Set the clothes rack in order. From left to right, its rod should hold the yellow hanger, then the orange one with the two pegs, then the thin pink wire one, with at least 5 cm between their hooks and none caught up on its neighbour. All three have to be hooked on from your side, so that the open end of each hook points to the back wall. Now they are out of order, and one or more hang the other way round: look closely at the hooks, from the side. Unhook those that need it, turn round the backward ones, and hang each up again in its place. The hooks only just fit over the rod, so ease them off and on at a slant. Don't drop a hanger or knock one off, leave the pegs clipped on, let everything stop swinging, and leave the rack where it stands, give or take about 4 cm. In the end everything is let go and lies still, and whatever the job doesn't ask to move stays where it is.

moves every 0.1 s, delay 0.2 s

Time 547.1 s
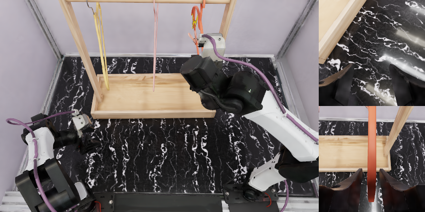C558 R533641368498539592600498503030 L442711347576546547552502415064

R500499500500500501481
R500499500500500501492
R500499500500500500492
R499499500500500501492
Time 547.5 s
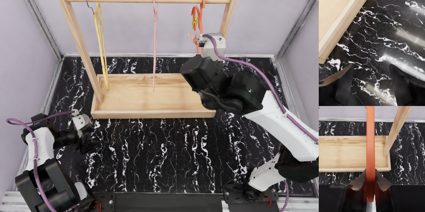C558 R534641368499539592600498502008 L442711347576546547552502415064

hold
hold
hold
hold
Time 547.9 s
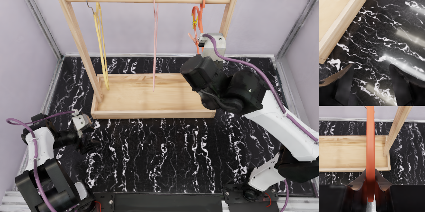C558 R534640368499539592600498502008 L442711347576546547552502415064

R498497501
R497495502501500502492
R497493503
R497492502501500503492
R498493501
R499496500
hold
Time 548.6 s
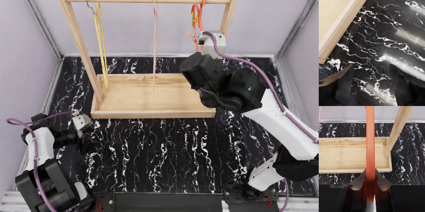C558 R533638369499538593600500501008 L442711347576546547552502415064

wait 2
R498496502
R497493504501500502492
R495491507
R494493508501501502492
R493493510502502502492
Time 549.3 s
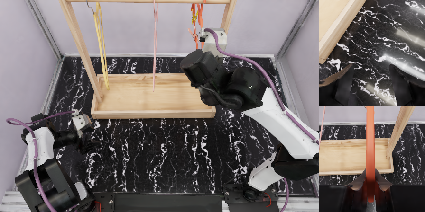C558 R532637370499537593600502500008 L442711347576546547552502415064

R494493511502502502492
R495493511502502502492
R496490512502502503492
R495489512502502503492
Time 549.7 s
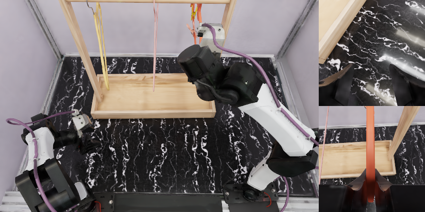C558 R530635373500537593600504498008 L442711347576546547552502415064

R495490512502502503492
R495493511502502502492
R496496511501502501492
R497497508
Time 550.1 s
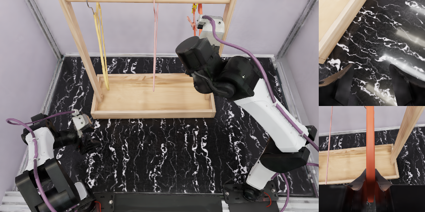C558 R529632377502535594600508495008 L442711347576546547552502415064

R497497508501502501492
R499499508
R499499508
R499500509501502500492
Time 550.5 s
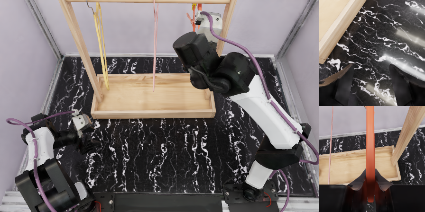C558 R528632379503534594599509494008 L442711347576546547552502415064

R497499509
R496498509501502501492
R497497507
R498496505
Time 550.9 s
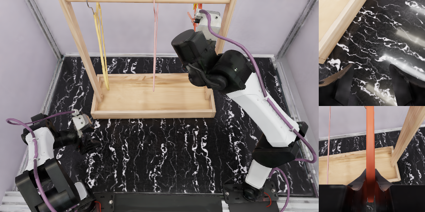C558 R528633382506535594599508491008 L442711347576546547552502415064

hold
R501498500
hold
hold
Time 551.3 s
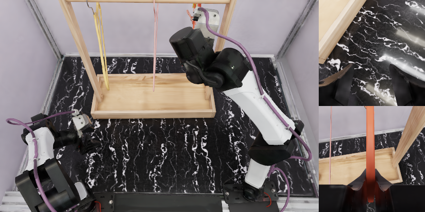C558 R527632383506534594599509491008 L442711347576546547552502415064

hold
R495501509503499503492 L507493497496500501500
R490502518506499507492 L514486495493499501500
R490514519506500507492 L523476493495501504500
R492519514506499507492 L527467494498502505500
R495516507506499508492 L525464497500502506500
R495517498505498507492 L519468500503502505500
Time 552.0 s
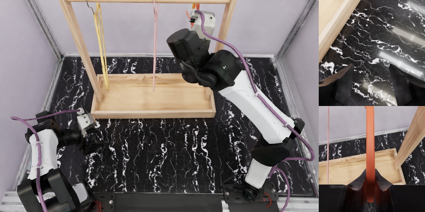C558 R526641388508534594599509488008 L449707344576550542548499413064

R495519492504497506492 L515474501504503504500
R494527486502497504492 L512478502506504504500
R495520488502497503492 L508482505506503503500
R493519481499491501492 L503485506506501502500
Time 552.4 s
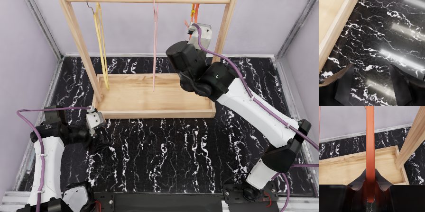C558 R526651388508534594599510488008 L456700341576552538543503410064

R496519476496485499492 L499489508505499502500
R498514478497486500492 L498490508504499502500
R501508479496481499492 L498491509504499501500
R501504483495477499492 L498490509505499501500
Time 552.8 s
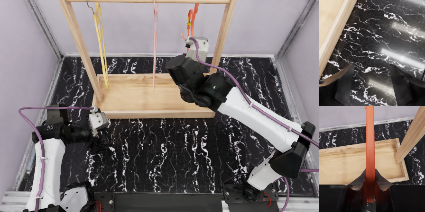C558 R526659383502538592600506495008 L457698341576553537542504409064

R505508483494473497492 L498491508505500501500
R508508484494473497492 L499494506503500501500
R508508483495472497492 L499497503
R505509482496470497492
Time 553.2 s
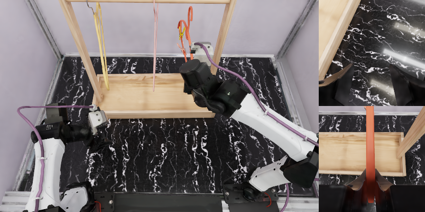C558 R530661379487544589599505512008 L457696343576552540542508410064

R504511481497468497492
R504512480497467497492
R503512478498465497492
R503512476499464498492
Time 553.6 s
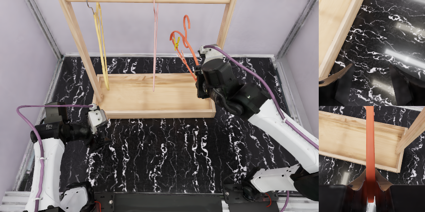C558 R536665375470551581594503533008 L456696343576552540542509410064

R505516473500462497492
R506519470500462497492
R507522467501461497492
R507524465502460498492
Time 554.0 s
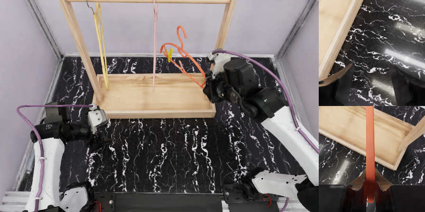C558 R542668371454555570584502554008 L456696343576552540542508410064

R507526463503459498492
R507526462504458499492
R505527461505458501492
R503528460505458503492
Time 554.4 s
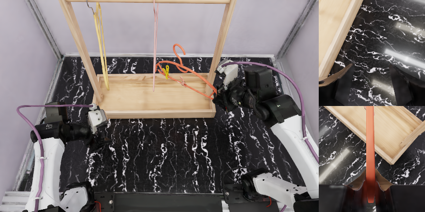C558 R550676364440558555567499574008 L456696343576552540542508410064

R500527460505459505492
R497525460506459508492
R491521463505461511492
R487520466504463514492
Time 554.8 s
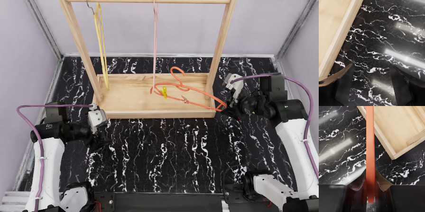C558 R557683358428558539544495590008 L456696343576552540542508410064

R478513471501465517492
R472505474500467520492
R467495480498472521492
R466485486498478520492
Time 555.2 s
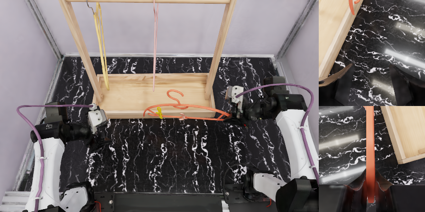C558 R557691353419556516517496599008 L456696343576552540542508410064

R467476490499483519492
R470474491499487518492
R475477492497490517492
R477480492496492515492
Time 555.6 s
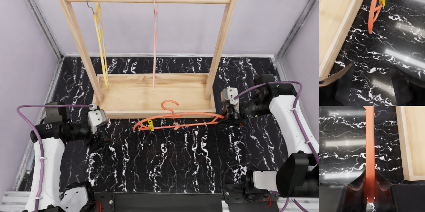C558 R551691353414551501499498600008 L456696343576552540542508410064

R478481493496493514492
R478481493496494514492
R478480494495494514492
R481482493495495513492
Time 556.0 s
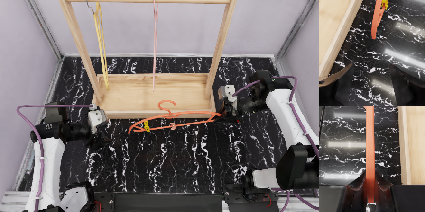C558 R549690354413549496494498600008 L456696343576552540542508410064

R483483491495496513492
R486484489496497513492
R486484488496498513492
R486484489496498513492
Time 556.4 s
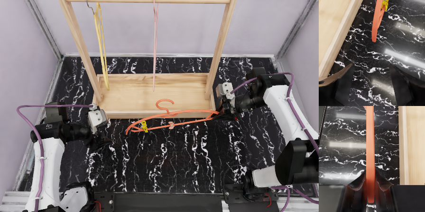C558 R547689355413548493491498600008 L456696343576552540542508410064

R486484489495498512492
R487485490496498512492
R489487492497499510492
R492489495498500509492
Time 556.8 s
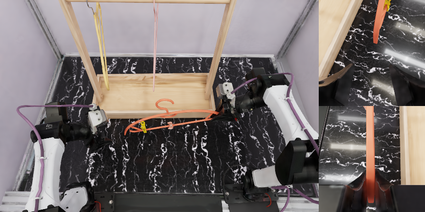C558 R546688353411545491490500600008 L456696343576552540542508410064

R494492497499500507492
R496495498499500504492
R498498498
hold
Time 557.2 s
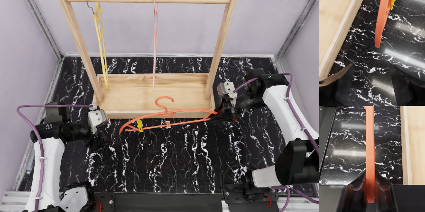C558 R544685352408539490490501599008 L456696343576552540542508410064

hold
hold
hold
R501502499
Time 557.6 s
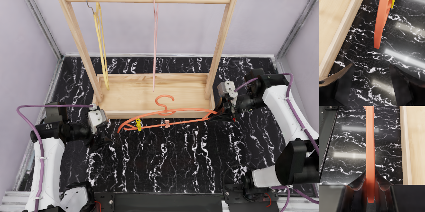C558 R544685352408538490490501599008 L456696343576552540542508410064

R501502500
R501502500
R501502500
R501502500
R501502500
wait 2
L508501502499503499500
L515502504497507498500
L525502505495512497500
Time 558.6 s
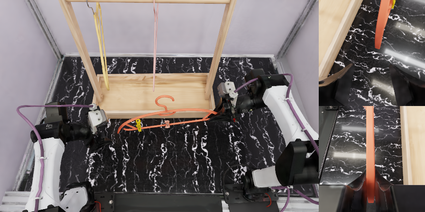C558 R544685352408538490490501599008 L457696343576552539542508409064

L528500507495514497500
L522494508499511498500
L520488510502510498482
L519487509503508498482
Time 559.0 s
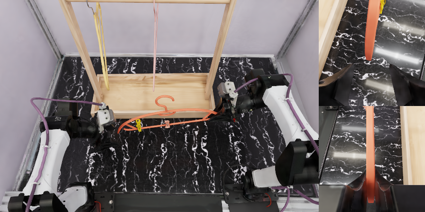C558 R544685352408538490490501599008 L465700342581554522528497404064

L519488508503508498487
L518489507502508498500
L512489508503505498500
L510488508503504498484
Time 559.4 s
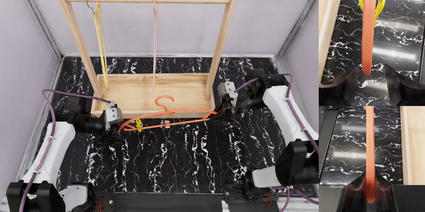C558 R544685352408538490490501599008 L470700343583554514519496402046

L510489507503504498484
L512489506503504498488
L513490506502505498500
L512490506502504498500
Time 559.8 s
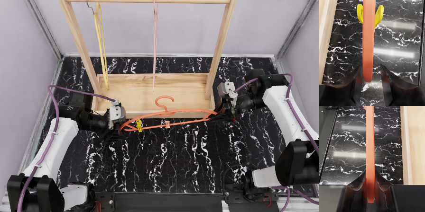C558 R544685352408538490490501599008 L472699343583554510515495401031

L508490507503503498500
L505490507503501498500
L504490506503500498500
L503489506503500498500
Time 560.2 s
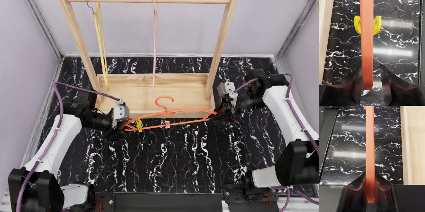C558 R544685352408538490490501599008 L474699343584555506511494401030

L503489506503500498500
L503489506503500498500
L503492505503500498500
L503495503
L502497501
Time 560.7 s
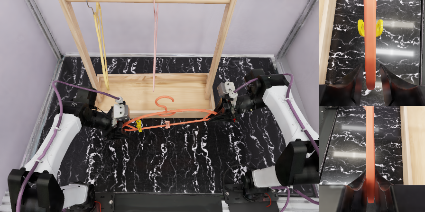C558 R544685352408538490490501599008 L474698345584554508511497401030

L502498500
L501498500
L501498500
hold
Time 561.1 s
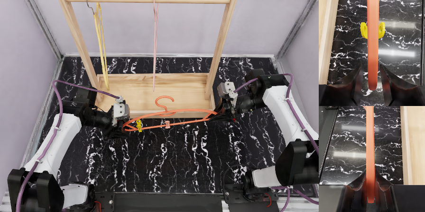C558 R544685352408538490490501599008 L475697345584554508511497401030

L501499500500501499469
L500499500500500499470
L500500500500500500482
L500500500500500500493
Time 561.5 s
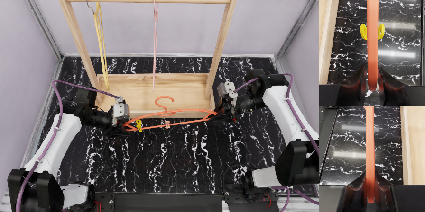C558 R544685352408538490490501599009 L475697345585553508511497401008

L500500500500500500493
L500500500500500500493
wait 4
R500500500500500500517
R500500500500500500517
R500500500500500500515
hold
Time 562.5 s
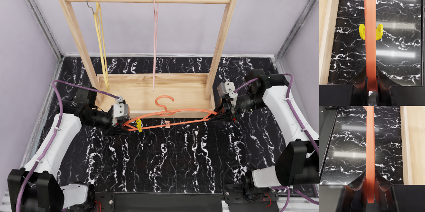C558 R544685352408538490490501599023 L475697345585553508511497401008

hold
hold
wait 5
R507500502501504500515
R514500503501508500515
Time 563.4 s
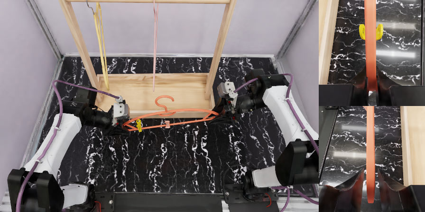C558 R544685352408538490490501599024 L475697345585553508511497401008

R525500504502514500531
R533498505504519500521
R536498505505521500519 L494499493496493503493
R536498505505521500506 L488499486493486507493
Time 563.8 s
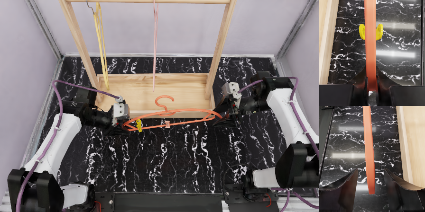C558 R550686353408538501502500600058 L475697345585553508511497401008

R530499505504518500500 L482496474492479510493
R524499505503515500500 L478495464493475512493
R513499502502508500500 L476499457492473512493
R506499502501504500500 L474502456490471512493
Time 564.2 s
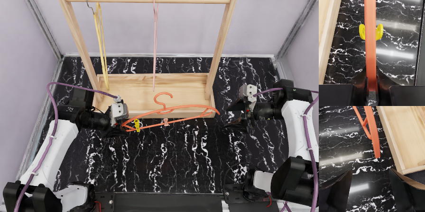C558 R561685354410538523523496597064 L472693340581556518524497403008

R502499502 L478509469489476510493
R501500502 L477512472489475510493
L475513474490472510493
R501500502 L471512474492469510493
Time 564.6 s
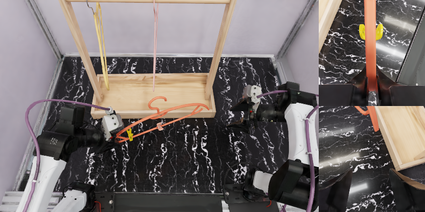C558 R562685354411538525526495597064 L468688328572561534543498410008

R501500501 L468509476495466510493
L466507486497463509493
L466508495497462508493
L469503508498459505493
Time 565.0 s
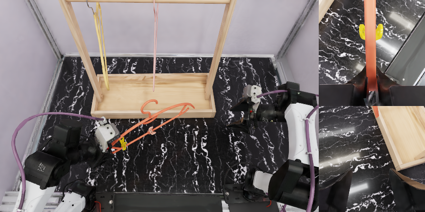C558 R562685354411538526526496596064 L463688317561565545561498421008

L471495515501457503493
L482483523505460500493
L491473531507462498493
L500467541508464497493
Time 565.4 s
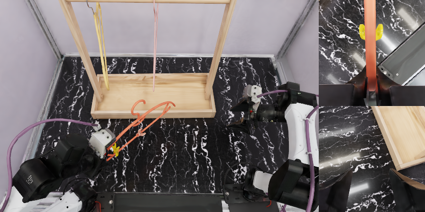C558 R562685354411538526526497596064 L459689313546571552577496437008

L505465547508467497493
L503471540509474498493
L505470538510479497493
L505468538511481497493
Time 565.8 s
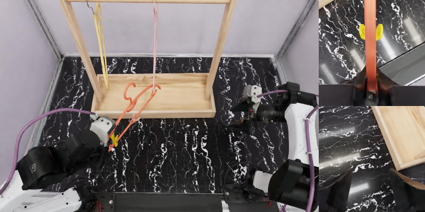C558 R562685354411538526526497596064 L462682321533572561590496456008

L506464541512481497493
L508462544513481498493
L508463546513481498493
L506461546514481498493
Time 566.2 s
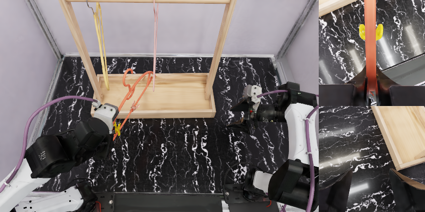C558 R562685354411538526526496596064 L466676327527571565594496466008

L504460546514482498493
L503462544514483498493
L501461542515485498493
L500461542515485499493
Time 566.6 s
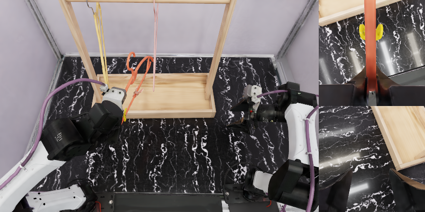C558 R562685354411538526526496596064 L471669337521569569597497474008

L501459544515486499493
L501458546515486500493
L500458545515488500493
L498460542515489501493
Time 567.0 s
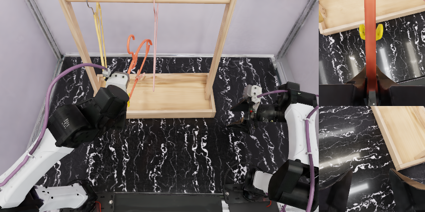C558 R562685354411538526526496596064 L475660345517565574598496481008

L495468534514491502493
L493471530513491502493
L491473528512491502493
L491473528512491502493
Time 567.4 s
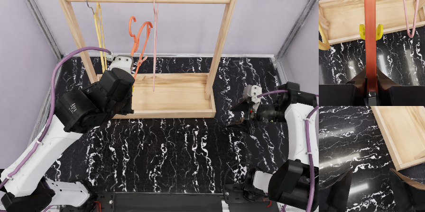C558 R562685354411538526526496596064 L478654353516561577598496483008

L490476526511491502493
L489479523511492502493
L489479522511491502493
L489478521511491501493
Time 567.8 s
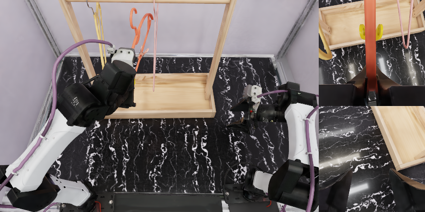C558 R562685354411538526526496596064 L479650356516559579599496484008

L491478522511491501493
L490479522510491501493
L489479522510491501493
L488481519510491501493
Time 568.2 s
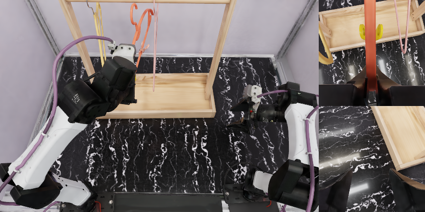C558 R562685354411538526526496596064 L480648358516558580599496484008

L487484516509492501493
L487485514509492502493
L487485514509492502493
L488485514509492501493
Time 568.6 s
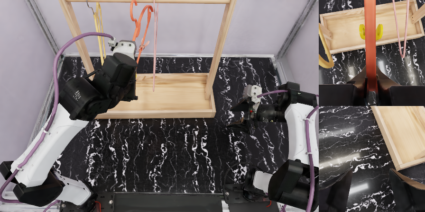C558 R562685354411538526526496596064 L480647360515557581599496485008

L488485514509492501493
L488486513508492501493
L490488510507493501493
L493492507505495501493
L495497504503497501493
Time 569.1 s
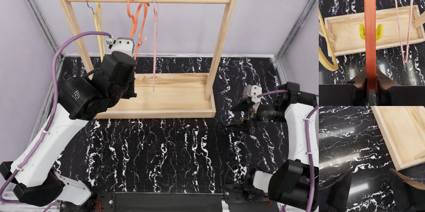C558 R562685354411538526526496596064 L478644362511553584599497489008

L498500501
L499502499
L500503498
L500504498
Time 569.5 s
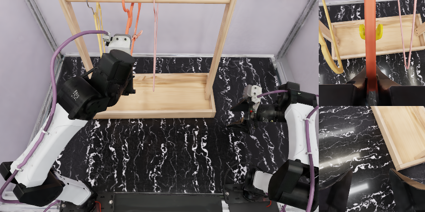C558 R562685354411538526526496596064 L477643364508550586600498492008

L500504498
L500504498
L500504498
L500504498
L500503498
L500501498
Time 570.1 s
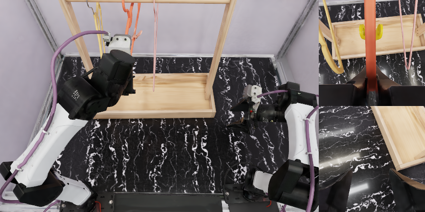C558 R562685354411538526526496596064 L477643364508550586600498492008

L500499498
L500499498
L500499498
hold
hold
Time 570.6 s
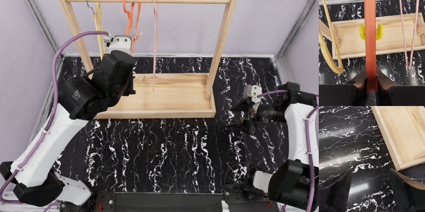C558 R562685354411538526526496596064 L477644364508550586600498492008

hold
hold
hold
hold
